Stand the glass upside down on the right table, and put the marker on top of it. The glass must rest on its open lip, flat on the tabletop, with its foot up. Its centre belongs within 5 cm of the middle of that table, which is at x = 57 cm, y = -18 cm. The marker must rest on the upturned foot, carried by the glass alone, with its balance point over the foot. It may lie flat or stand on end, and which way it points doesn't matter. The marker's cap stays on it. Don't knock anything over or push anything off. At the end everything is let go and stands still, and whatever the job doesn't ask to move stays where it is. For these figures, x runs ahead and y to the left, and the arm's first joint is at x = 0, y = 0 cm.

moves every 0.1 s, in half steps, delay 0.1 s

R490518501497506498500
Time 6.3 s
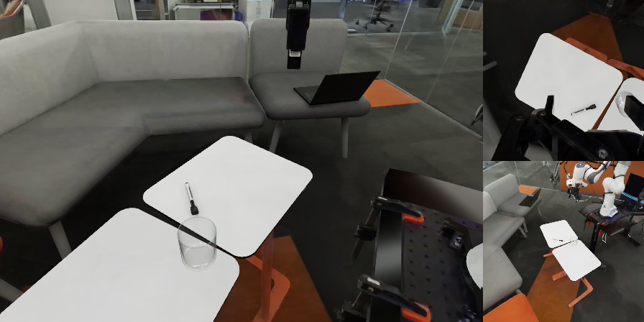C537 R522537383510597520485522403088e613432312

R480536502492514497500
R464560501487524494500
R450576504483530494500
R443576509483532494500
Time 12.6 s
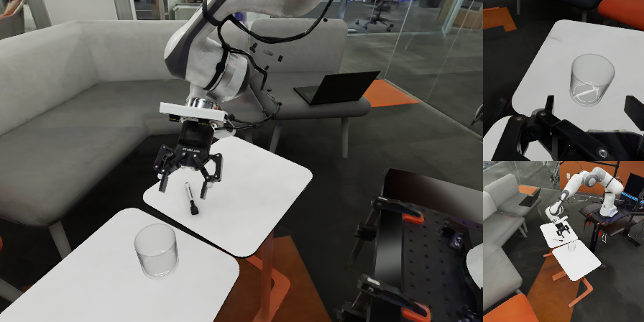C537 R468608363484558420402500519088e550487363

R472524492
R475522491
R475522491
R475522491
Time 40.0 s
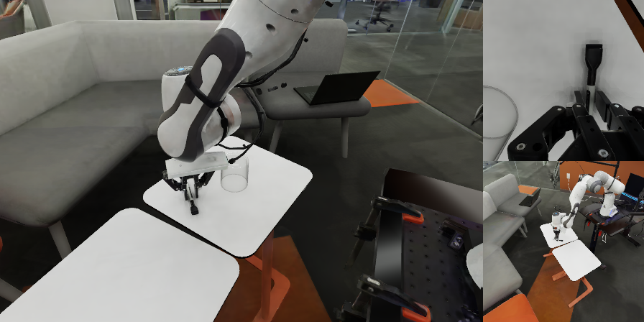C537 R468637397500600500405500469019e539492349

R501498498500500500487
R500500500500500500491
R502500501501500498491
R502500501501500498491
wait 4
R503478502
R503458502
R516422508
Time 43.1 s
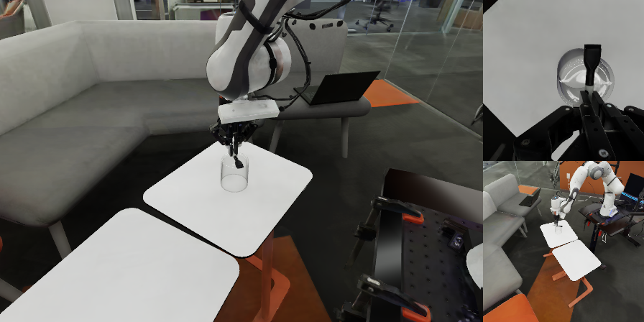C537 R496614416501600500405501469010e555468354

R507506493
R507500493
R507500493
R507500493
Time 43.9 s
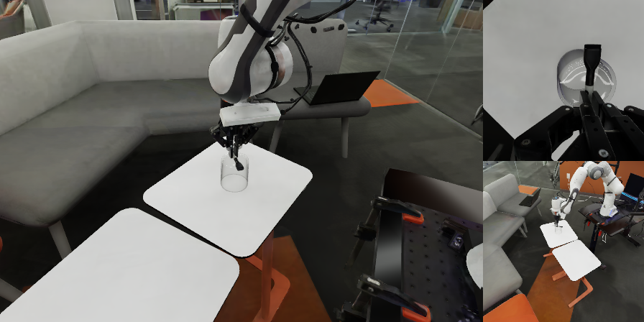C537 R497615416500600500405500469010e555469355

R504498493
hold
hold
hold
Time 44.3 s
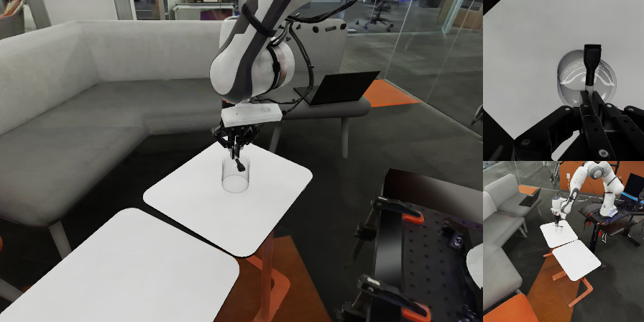C537 R497615415500600500405500469010e555468355

hold
hold
R494494506500500500516
R492490509502500501516
R492482509502500501530
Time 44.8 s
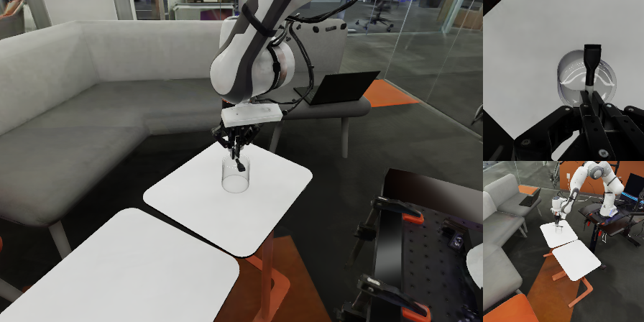C537 R497615415500600500405500469015e555468355

R492476509502500501521
R492458509502500501524
R494442506500500500515
R498410503500500500530
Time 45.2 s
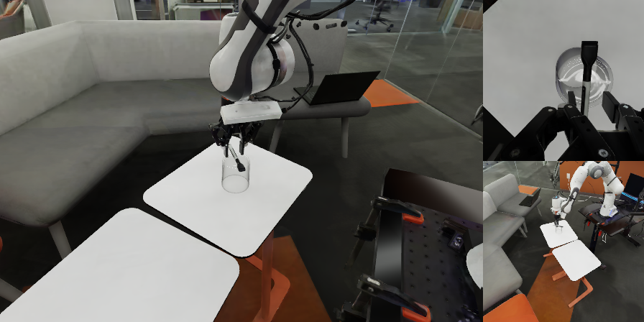C537 R496613415499600500405499469045e556467354

R502384501499500497522
R506364501499500497531
R509354501500500496522
R512392500502500497518
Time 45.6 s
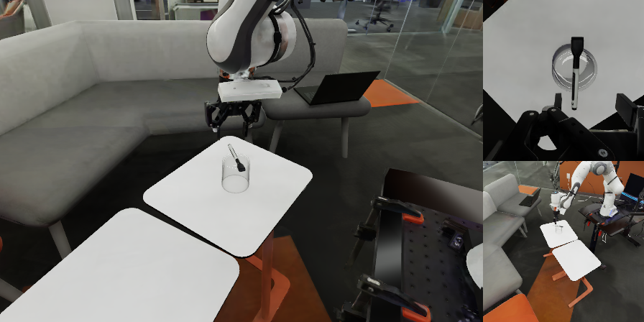C537 R495596416497600499405497469077e561459351

R514434500503500495511
R515474498503500495500
R515496502503500492500
R511502505503500492500
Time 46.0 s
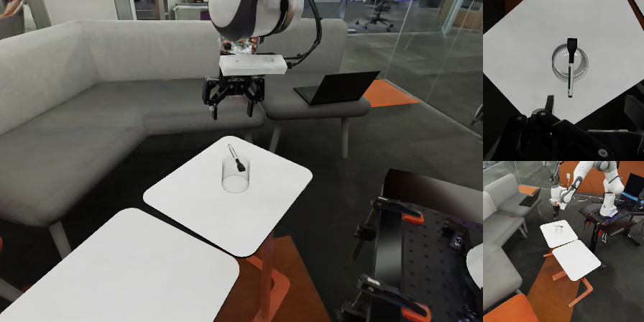C537 R495588415496600498405496469088e565453347

R506498509504500493500
R502496508503500495500
R499496506
R497498505
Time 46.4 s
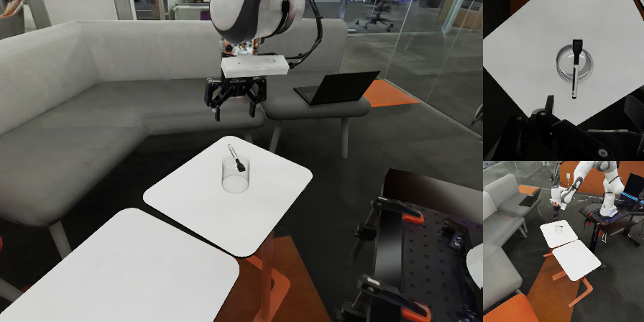C537 R497588415499600500405499467088e565453347

R497498505
R496498507
R495498504
R495500504
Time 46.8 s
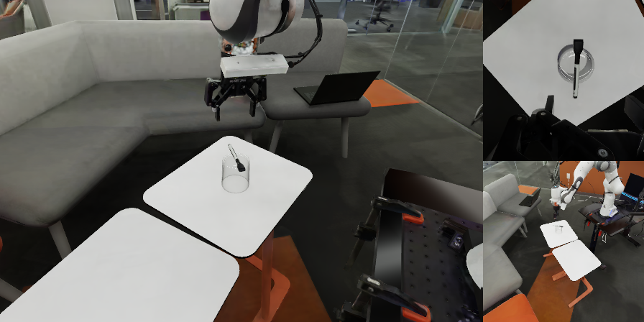C537 R497587416500600500405500468088e565453347

hold
hold
R500504500
R500504500
R500504500
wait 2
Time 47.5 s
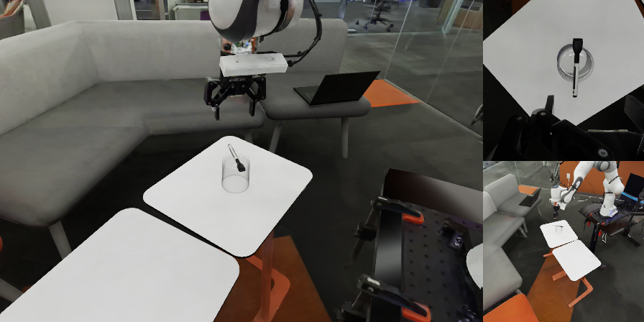C537 R497587416500600500405500468088e565454347

hold
hold
hold
hold
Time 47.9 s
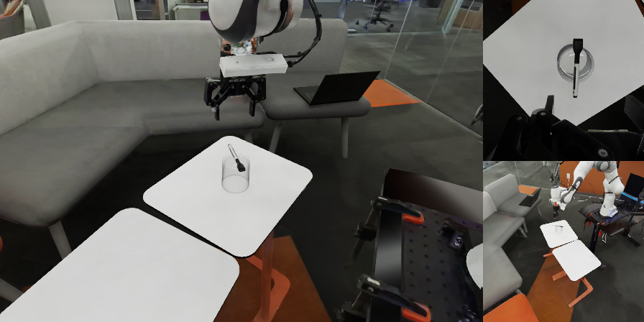C537 R497588416500600500405500468088e565454347

hold
hold
hold
hold
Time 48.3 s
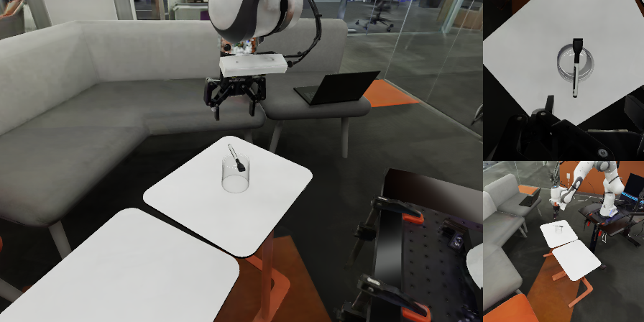C537 R496587416500600500405500468088e565454347

hold
hold
hold
hold
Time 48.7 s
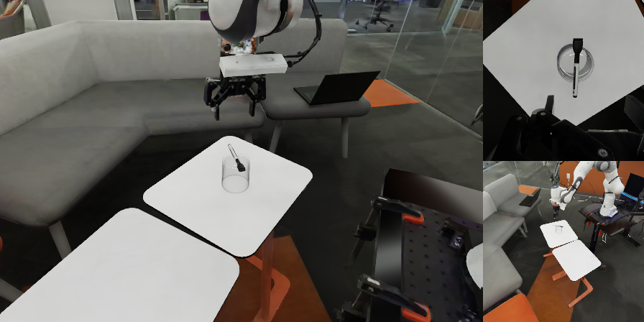C537 R496587416500600500405500468088e565454347

done
